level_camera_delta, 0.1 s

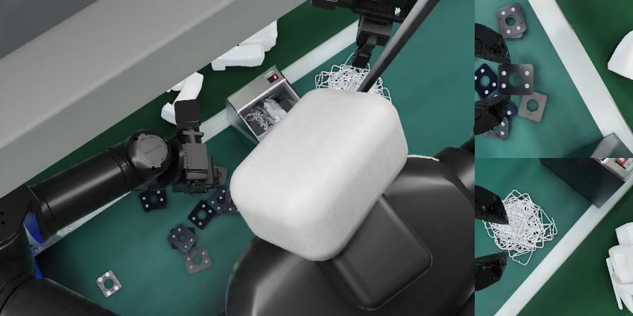R 257 985 462, 0 100 1, 23 0 97, 40. L -88 1085 189, -2 100 -1, 99 2 10, 44. Camera 1128, 0 97 23, 100 0 0

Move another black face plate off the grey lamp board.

R500500500500500500501 L475514490500499498490
